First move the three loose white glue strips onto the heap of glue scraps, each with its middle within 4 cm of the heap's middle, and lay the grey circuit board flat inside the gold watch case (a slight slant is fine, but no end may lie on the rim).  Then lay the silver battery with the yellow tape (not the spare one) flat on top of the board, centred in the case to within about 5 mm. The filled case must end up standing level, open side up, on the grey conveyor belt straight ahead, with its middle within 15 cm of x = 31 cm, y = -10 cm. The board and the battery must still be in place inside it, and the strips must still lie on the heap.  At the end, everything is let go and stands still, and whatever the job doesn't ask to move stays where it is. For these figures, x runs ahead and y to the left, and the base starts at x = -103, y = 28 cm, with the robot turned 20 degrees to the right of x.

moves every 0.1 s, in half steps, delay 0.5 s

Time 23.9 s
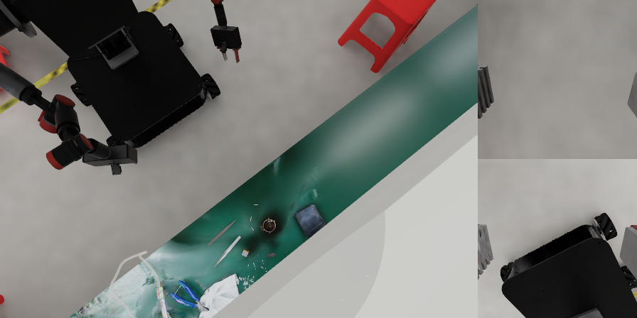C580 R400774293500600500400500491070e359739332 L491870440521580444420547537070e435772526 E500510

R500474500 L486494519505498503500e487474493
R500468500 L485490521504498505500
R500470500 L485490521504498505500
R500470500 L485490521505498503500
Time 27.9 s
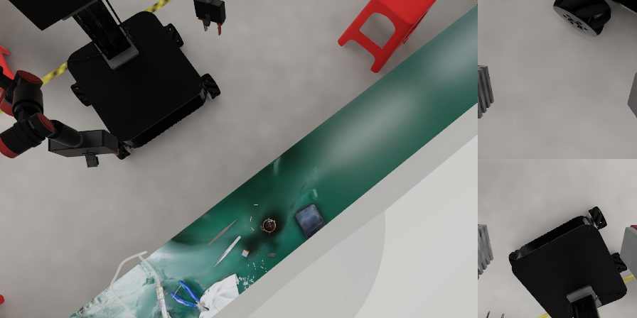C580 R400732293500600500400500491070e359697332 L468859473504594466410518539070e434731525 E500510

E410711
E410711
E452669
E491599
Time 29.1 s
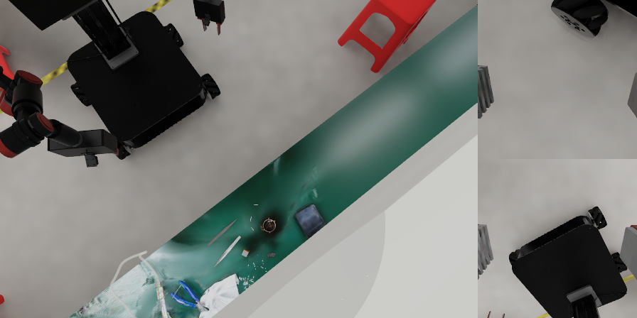C580 R400732293500600500400500491070e359697332 L467859473503594465409517538070e435730525 E482552

B518505500
B518505500
B518506500
B518506500
B518506500
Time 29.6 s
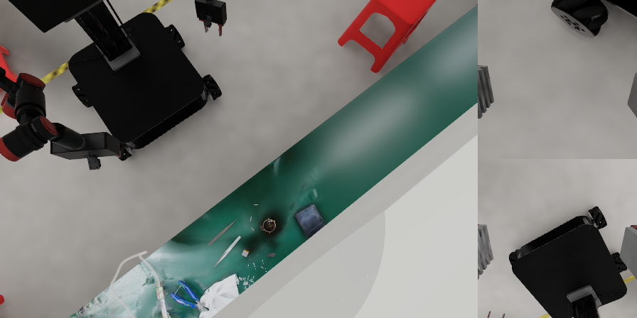C580 R402732290500600500400500491070e361697330 L470859471503594465409517538070e437730523 E482552

B518506500
B518506500
B518506500
B518505500
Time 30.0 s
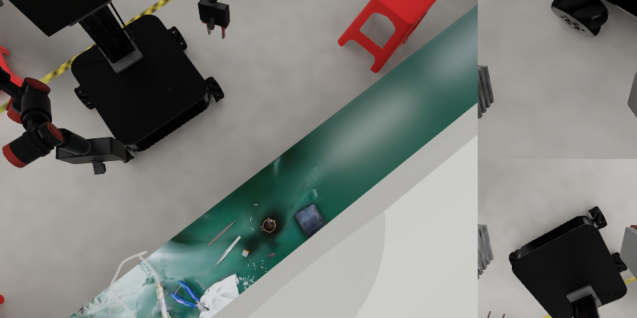C580 R406732287500600500400500491070e365697327 L473859468503594465409517538070e441730520 E482552

B519505500
B519505500
B519506500
B518506500
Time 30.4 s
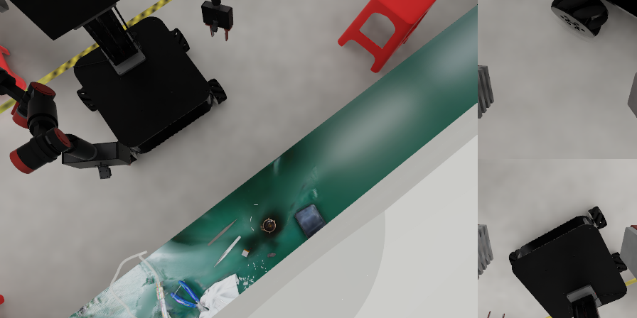C580 R410732284500600500400500491070e369697324 L477859465503594465409517538070e445730517 E482552

B518506500
B518506500
B518505500
B518505500
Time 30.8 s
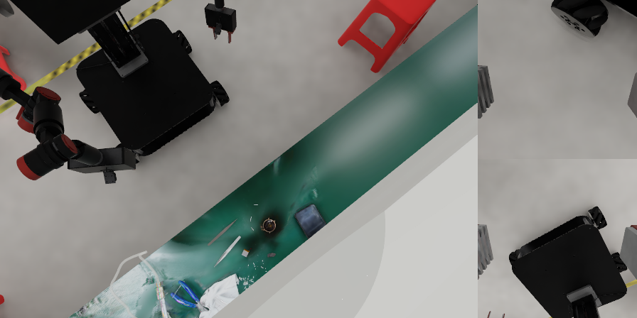C580 R414732281500600500400500491070e373697321 L481859462503594465409517538070e448730514 E482552

B518505500
B518506500
B518506500
B518506500
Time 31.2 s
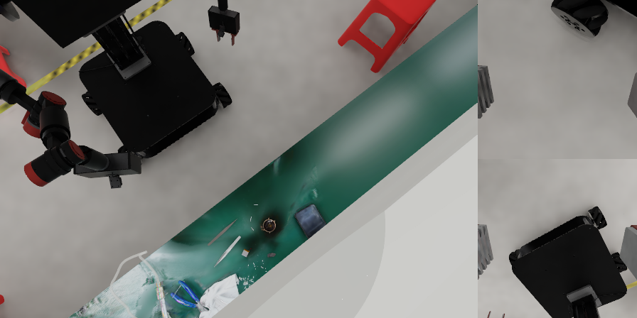C580 R418732278500600500400500491070e377697317 L485859459503594465409517538070e452730511 E482552

B518506500
B518506500
B518506500
B518505500
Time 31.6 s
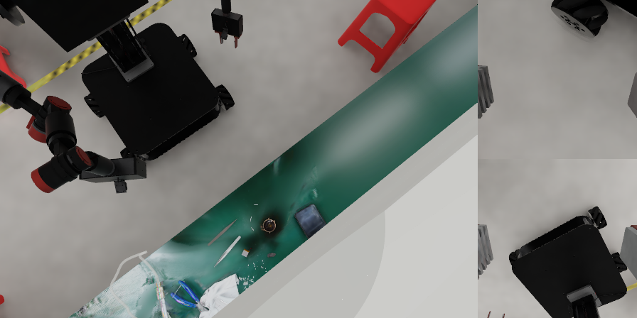C580 R421732275500600500400500491070e381697314 L489859455503594465409517538070e456730507 E482552

B518505500
B518505500
B518506500
B518506500
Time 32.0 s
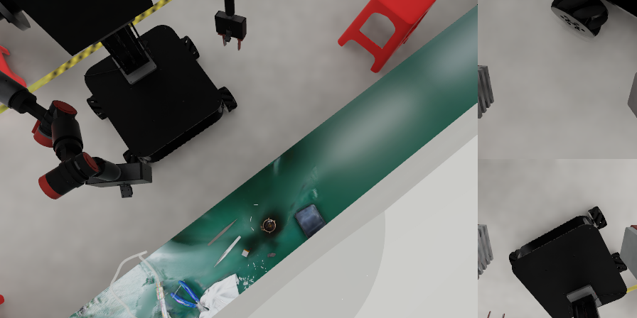C580 R425732271500600500400500491070e385697311 L493859452503594465409517538070e460730504 E482552

B518506500
B519506500
B519505500
B519505500
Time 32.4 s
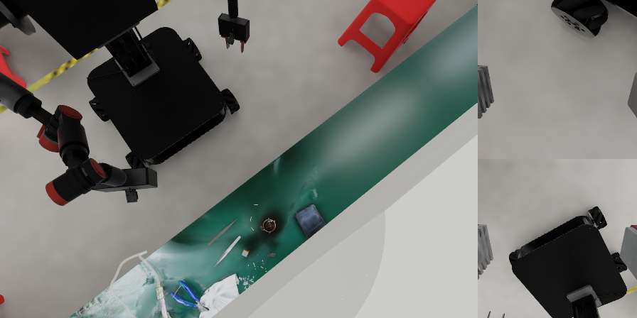C580 R429732268500600500400500491070e389697308 L497859449503594465409517538070e464730501 E482552

B518505500
B518506500
B518506500
B518506500
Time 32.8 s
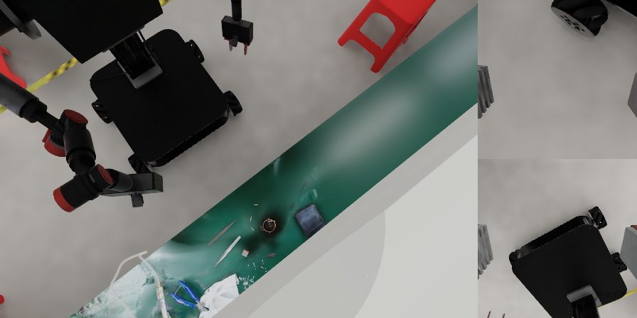C580 R433732265500600500400500491070e392697305 L501859446503594465409517538070e468730498 E482552

B518506500
B518506500
B518506500
B518505500
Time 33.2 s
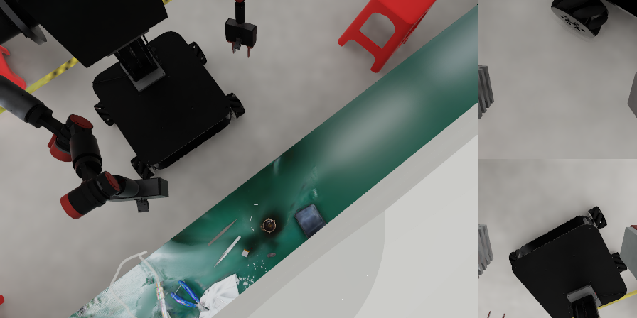C580 R437732262500600500400500491070e396697302 L504859443503594465409517538070e472730495 E482552

B518505500
B518505500
B518506500
B518506500
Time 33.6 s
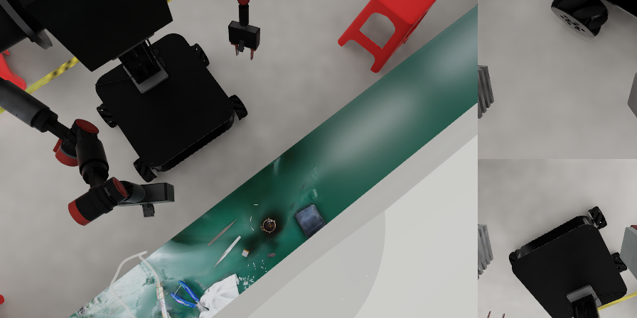C580 R441732259500600500400500491070e400697298 L508859440503594465409517538070e476730492 E482552

B518506500
B518506500
B518506500
B518505500
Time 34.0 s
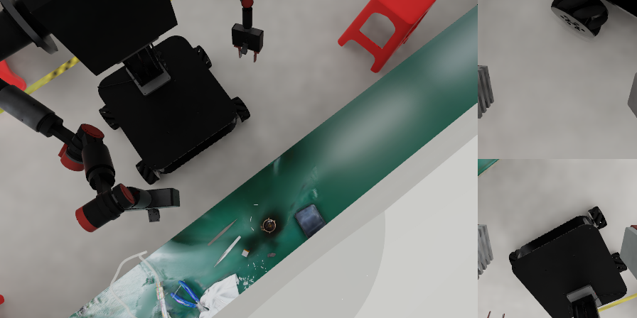C580 R445732256500600500400500491070e404697295 L512859436503594465409517538070e479730489 E482552

B518505500
B518505500
B518506500
B518506500
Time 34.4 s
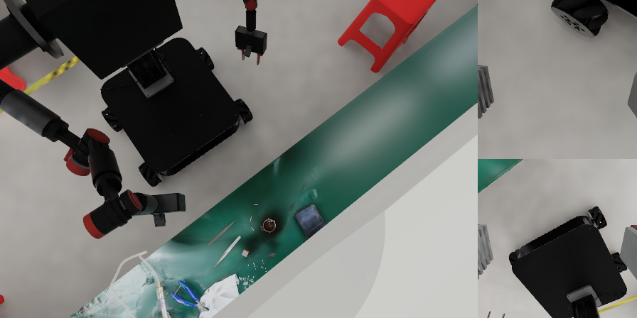C580 R449732253500600500400500491070e408697292 L516859433503594465409517538070e483730485 E482552

B519506500
B519506500
B519506500
B518506500
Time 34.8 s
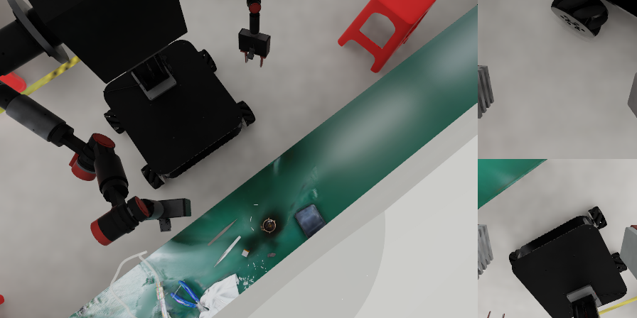C580 R452732249500600500400500491070e412697289 L520859430503594465409517538070e487730482 E482552

B518505500
B518505500
B518505500
B518506500
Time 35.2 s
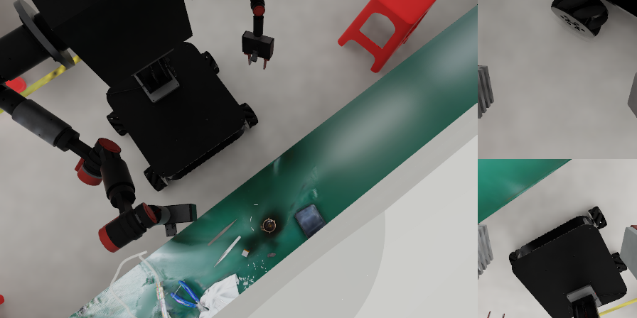C580 R456732246500600500400500491070e416697286 L524859427503594465409517538070e491730479 E482552

B518506500
B518506500
B518506500
B518505500
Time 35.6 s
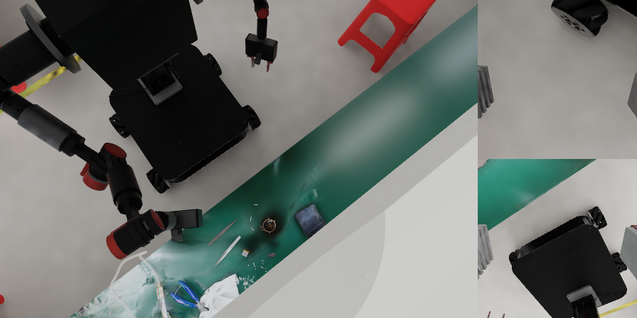C580 R460732243500600500400500491070e420697283 L528859424503594465409517538070e495730476 E482552

B518505500
B518505500
B518506500
B518506500
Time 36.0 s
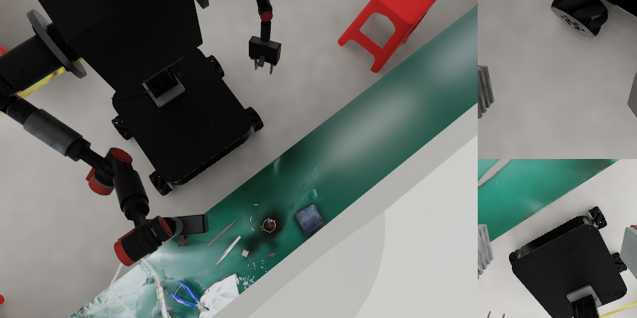C580 R464732240500600500400500491070e424697280 L532859421503594465409517538070e499730473 E482552

B518506500
B518506500
B518506500
B518506500
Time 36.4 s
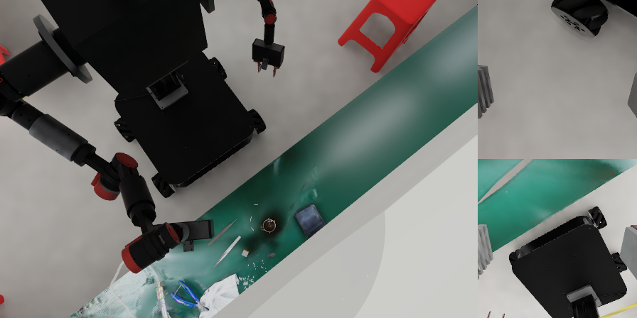C580 R468732237500600500400500491070e427697276 L535859417503594465409517538070e503730470 E482552

B518505500
B518505500
B519505500
B519506500
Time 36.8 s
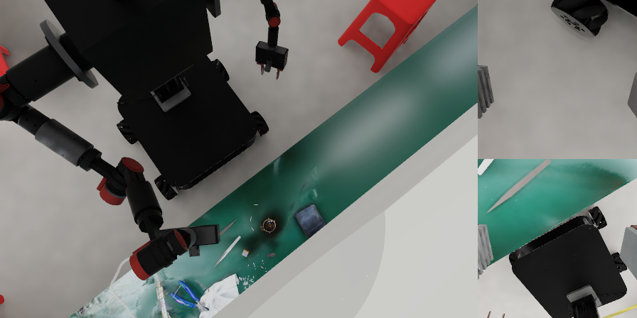C580 R472732234500600500400500491070e431697273 L539859414503594465409517538070e507730467 E482552

B519506500
B518506500
B518506500
B518505500
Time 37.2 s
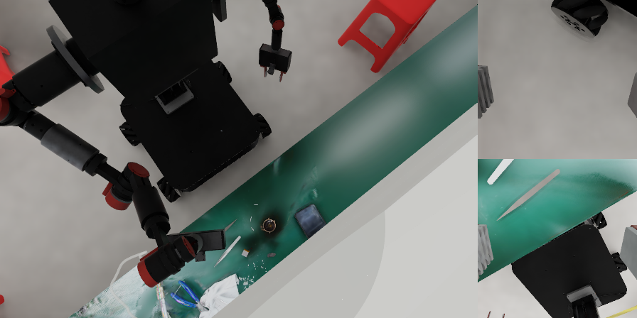C580 R476732230500600500400500491070e435697270 L543859411503594465409517538070e511730463 E482552

B518505500
B518505500
B518506500
B518506500
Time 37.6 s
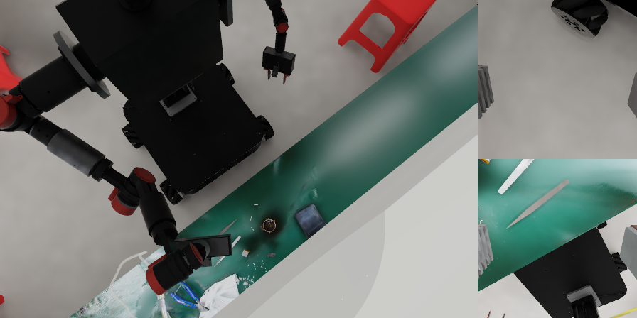C580 R480732227500600500400500491070e439697267 L547859408503594465409517538070e515730460 E482552

B518506500
B518506500
B518506500
B518506500
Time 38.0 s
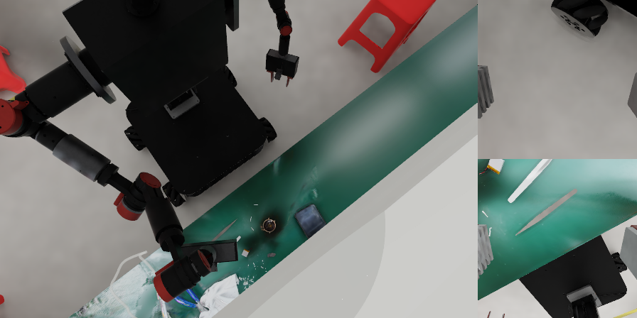C580 R484732224500600500400500491070e443697264 L551859405503594465409517538070e518730457 E482552

B518505500
B518505500
B518505500
B518506500
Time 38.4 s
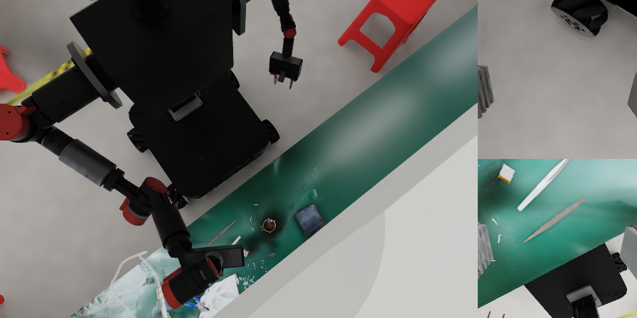C580 R488732221500600500400500491070e447697261 L555859402503594465409517538070e522730454 E482552

B518506500
B518506500
B518506500
B518505500
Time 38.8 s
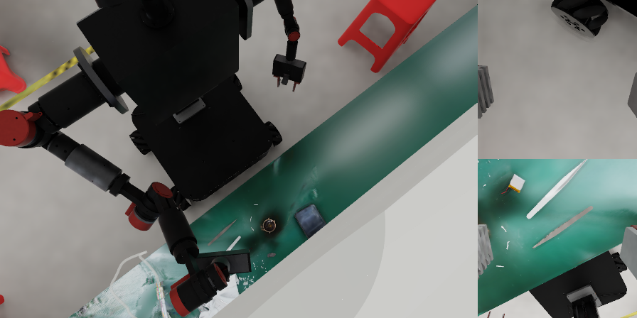C580 R491732218500600500400500491070e451697257 L559859399503594465409517538070e526730451 E482552

B519505500
B519505500
B519506500
B518506500
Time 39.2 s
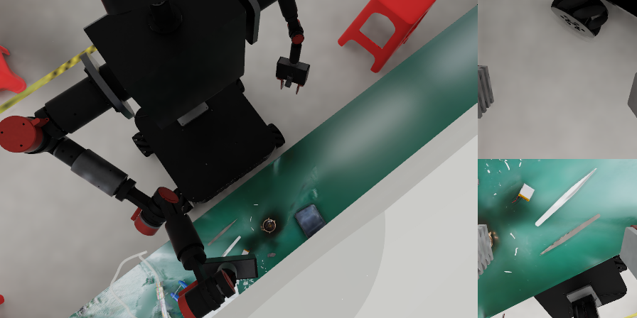C580 R495732215500600500400500491070e455697254 L563859395503594465409517538070e530730448 E482552

B518506500
B518506500
B518506500
B518506500
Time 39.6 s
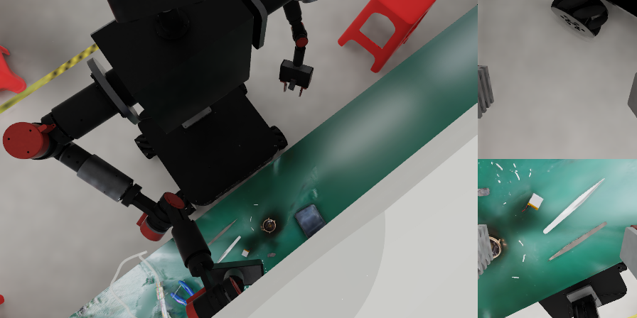C580 R499732211500600500400500491070e458697251 L567859392503594465409517538070e534730444 E482552

B518506500
B518505500
B518505500
B518505500
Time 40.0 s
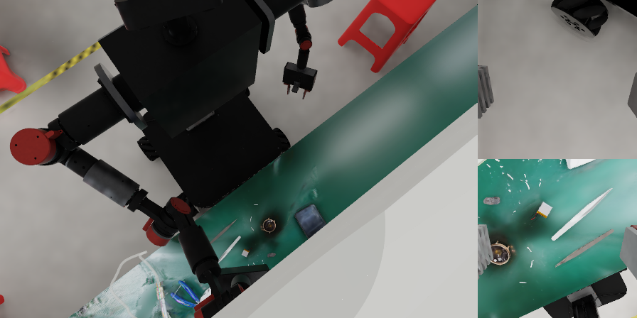C580 R503732208500600500400500491070e462697248 L571859389503594465409517538070e538730441 E482552

B518506500
B518506500
B518506500
B518506500
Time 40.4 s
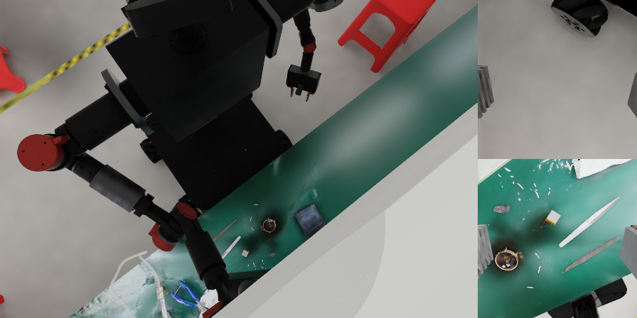C580 R507732205500600500400500491070e466697245 L574859386503594465409517538070e542730438 E482552

B518505500
B518505500
B518505500
B518506500
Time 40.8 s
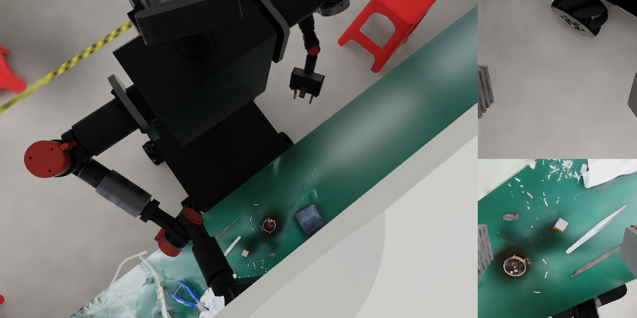C580 R511732202500600500400500491070e470697242 L578859383503594465409517538070e546730435 E482552

B518506500
B519506500
B519506500
B519506500
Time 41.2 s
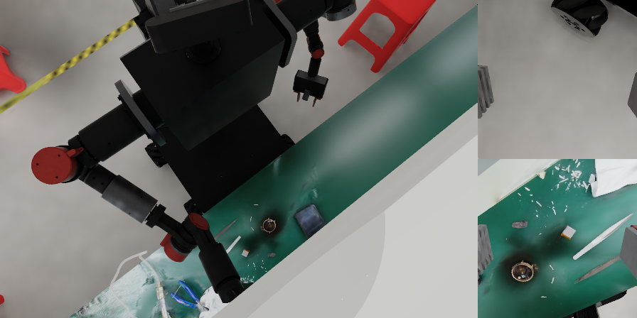C580 R515732199500600500400500491070e474697239 L582859380503594465409517538070e549730432 E482552

B518506500
B518505500
B518505500
B518505500
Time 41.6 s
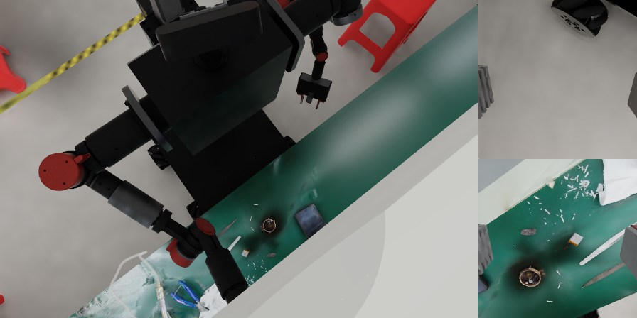C580 R519732196500600500400500491070e478697235 L586859376503594465409517538070e553730429 E482552

B518506500
B518506500
B518506500
B518506500
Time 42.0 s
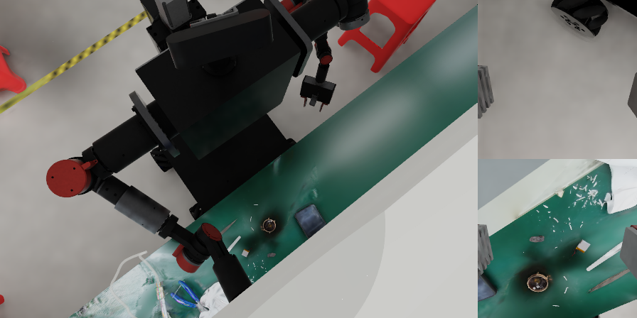C580 R523732193500600500400500491070e482697232 L590859373503594465409517538070e557730425 E482552

B513504500
B509503500
hold
hold
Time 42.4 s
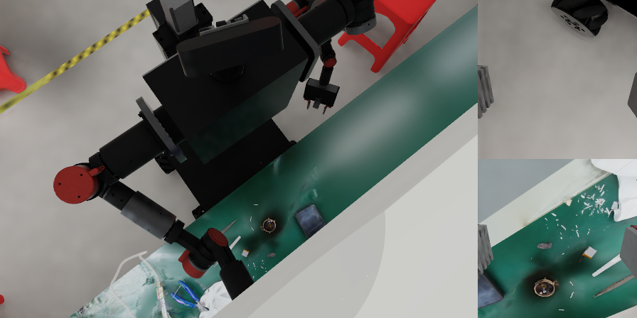C580 R526732189500600500400500491070e486697229 L594859370503594465409517538070e561730422 E482552

hold
hold
hold
R499506504500502500500e499506504
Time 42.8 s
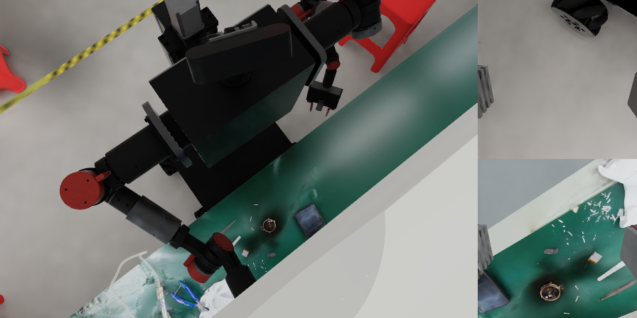C580 R529732187500600500400500491070e489697227 L597859368503594465409517538070e564730420 E482552

R491528514499510502500e492528512
R482558530499518504500e483558526
R474580548496522505500e474580542
R470594568496524505500e465594558
R467598590497524503500e454598571
R462596612497524501500e444598583
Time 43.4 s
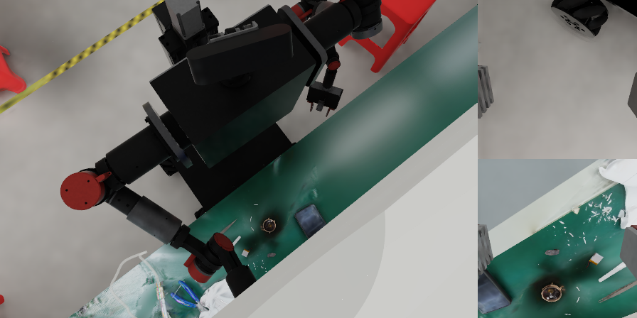C580 R529732187500600499400500493070e488699228 L597859368503594465409517538070e564730420 E482552

R461586628500520500500e437588591
R462572637503514497500e435574592
R464556638504510495500e438558589
R469538624506508496500e445542579
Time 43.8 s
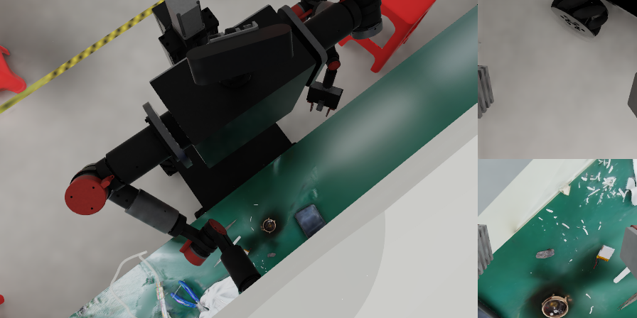C580 R524749199497600497401497510070e482715237 L597859368503594465409517538070e564730420 E482552

R476524600505506497500e458526560
R485512560e476514536
R495504523e489504513
R499500504
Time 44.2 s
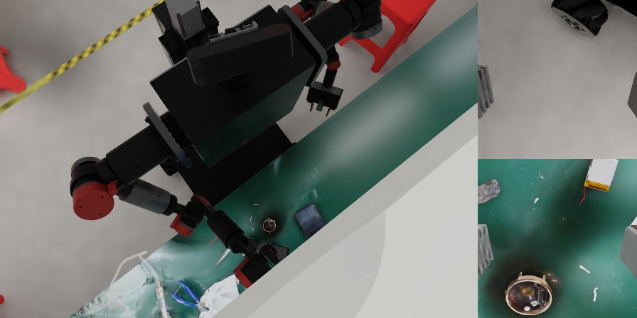C580 R516766225498600497403499524070e470732255 L597859368503594466409517538070e564730420 E482552

hold
hold
hold
R500500500503500499460
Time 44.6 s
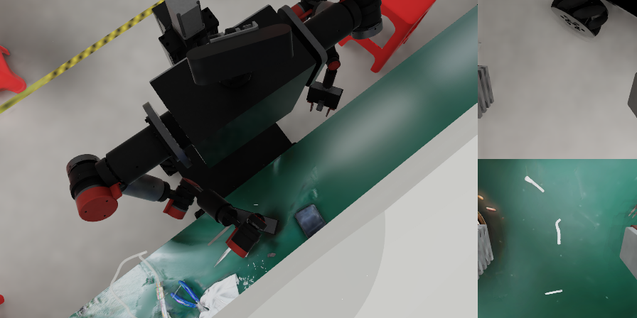C580 R512771243499600500404499528070e462738266 L597859368503594466409517538070e564730420 E482552

R500498500503500499460
R500498500500500500460
R500500500500500500463
R500500500500500500475
R500498500500500500487
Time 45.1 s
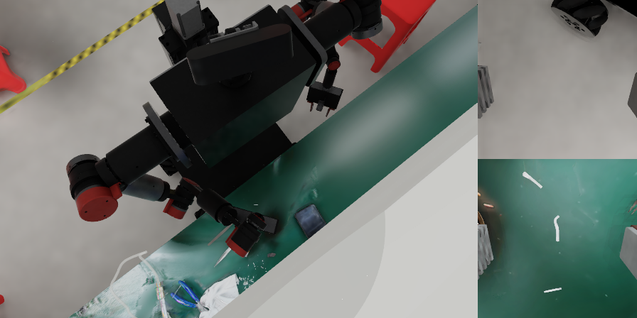C580 R512771243500600500404500528066e462738266 L597859368503594466409517538070e564730420 E482552

R500498500500500500495
hold
hold
hold
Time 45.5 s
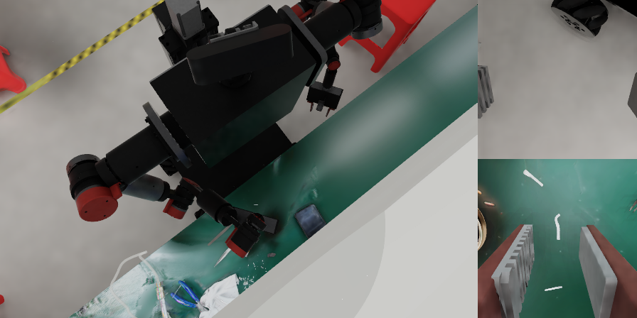C580 R512770243500600500404500528021e462738266 L597859368503594466409517538070e564730420 E482552

hold
R500518500
R500536500
R498530499
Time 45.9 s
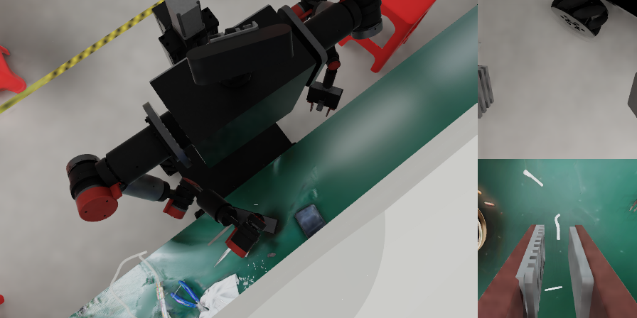C580 R512770243500600500404500528012e462738266 L597859368503594466409517538070e564730420 E482552

R498516499
R500506500
R500504500
R500502500500498500487
R500500500500498500487
hold
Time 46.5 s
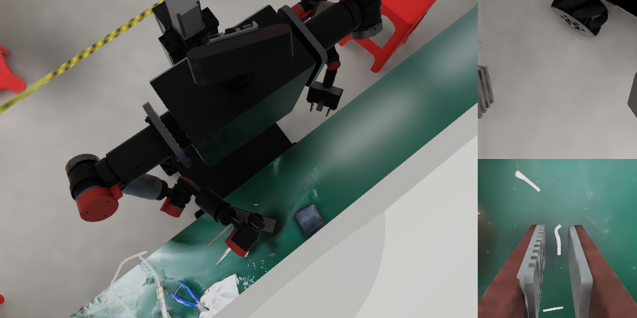C580 R512775243500600500404500528012e460739267 L597859368503594466409517538070e564730420 E482552

hold
hold
hold
R500460500
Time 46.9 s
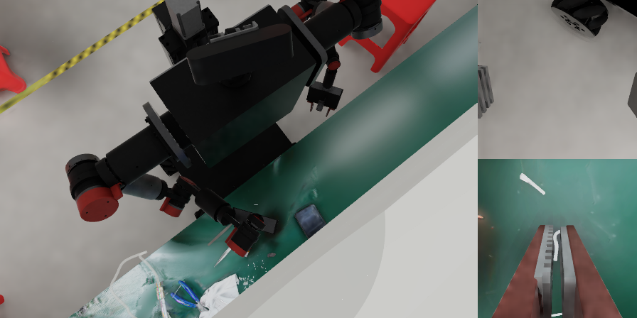C580 R513776243501600500404501527003e459739267 L597859368503594466409517538070e564730420 E482552

R499422502
R503444499
R503484499
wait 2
R503506478499492502499e498500479
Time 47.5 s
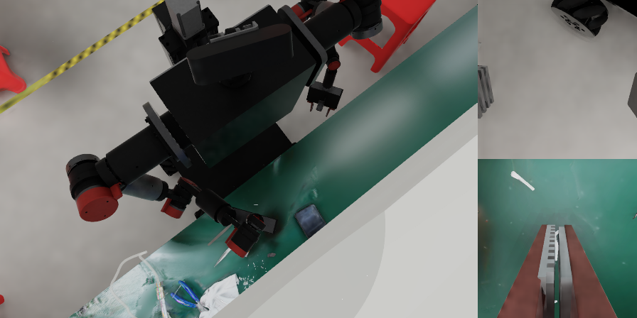C580 R511771243499600501404499527002e461739266 L597859368503594466409517538070e564730420 E482552

R508520423497472503499e494500427
R508528356494456504499e488494368
R503522308496452505499e481476330
R494500295502456501499e474456326
R488480320504468495499e471446354
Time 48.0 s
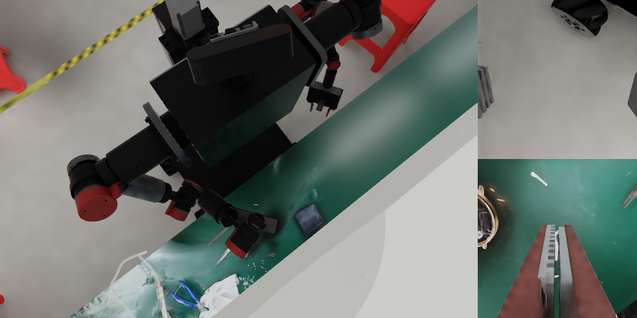C580 R512767242500600500403500525002e464737262 L597859368503594466409517538070e564730420 E482552

R490476381504484495499e479460409
R494486452e491482463
R499496491
hold
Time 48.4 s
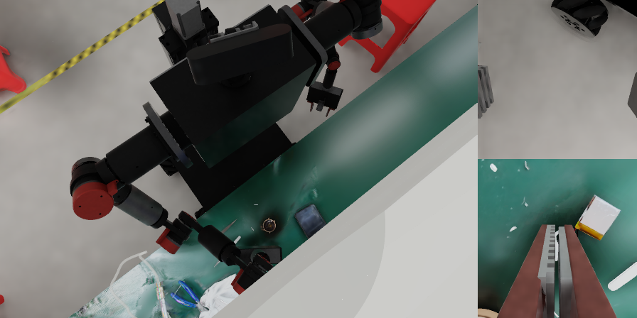C580 R513772212497600499400497493002e461734238 L597859368503594466409517538070e564730420 E482552

hold
hold
R500516500
R500530500
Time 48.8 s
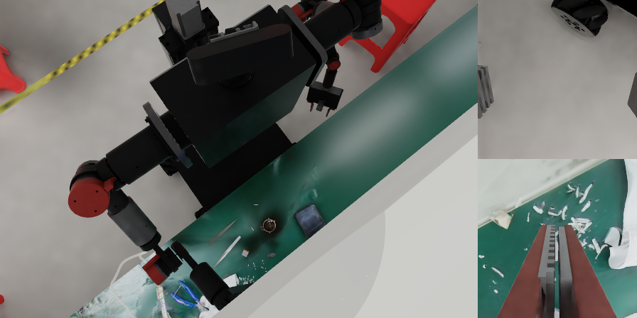C580 R511769191499600501402500482002e458727220 L597859368503594465409517538070e564730420 E482552

R499530502
R500518500
R500508500
R500504500
R500502500500500500514
R500500500500500500511
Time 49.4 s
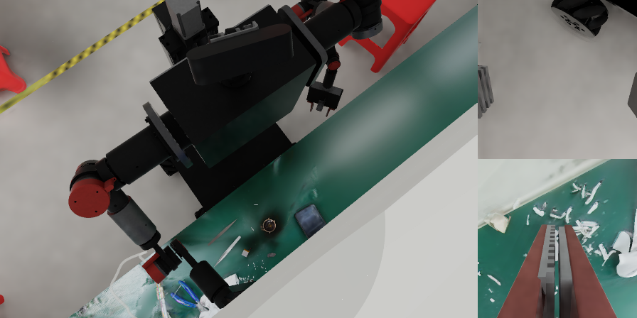C580 R512772191500600501402500482002e457728221 L597859368503594465409517538070e564730420 E482552

R500500500500500500505
hold
hold
hold
